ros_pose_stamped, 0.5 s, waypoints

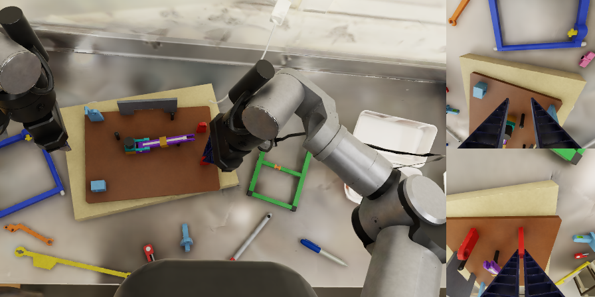R 391 -60 90, -4 26 -96, -99 -16 0, 8. L 402 245 115, -13 -7 -99, 90 42 -15, 35. Camera 142 10 878, 32 -13 -94, 1 -99 14
right_pose: {position: {x: 0.3908, y: -0.0599, z: 0.0904}, orientation: {x: -0.753, y: 0.644, z: 0.102, w: 0.085}}
right_gripper: {position: 0.0080}
left_pose: {position: {x: 0.4022, y: 0.2452, z: 0.1154}, orientation: {x: -0.536, y: -0.841, z: 0.067, w: 0.037}}
left_gripper: {position: 0.0349}

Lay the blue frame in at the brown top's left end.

right_pose: {position: {x: 0.3907, y: -0.0598, z: 0.0904}, orientation: {x: -0.753, y: 0.644, z: 0.102, w: 0.086}}
right_gripper: {position: 0.0000}
left_pose: {position: {x: 0.3993, y: 0.2689, z: 0.0911}, orientation: {x: -0.262, y: -0.960, z: 0.065, w: 0.071}}
left_gripper: {position: 0.0361}
